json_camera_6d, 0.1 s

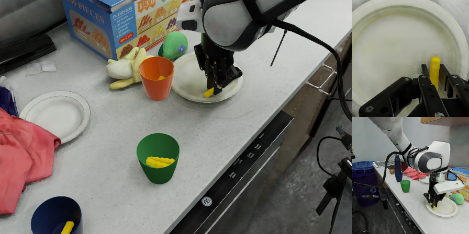R 91 -72 844, 1 65 76, 59 61 -53, 20. Camera 612, 0 -65 -76
{"arm": {"position": [0.091, -0.072, 0.844], "rotation": [0.809, -0.452, 0.377, 0.588, 0.612, -0.529], "gripper": 0.020}}

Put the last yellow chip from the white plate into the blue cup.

{"arm": {"position": [0.093, -0.068, 0.842], "rotation": [0.806, -0.452, 0.382, 0.592, 0.615, -0.522], "gripper": 0.020}}
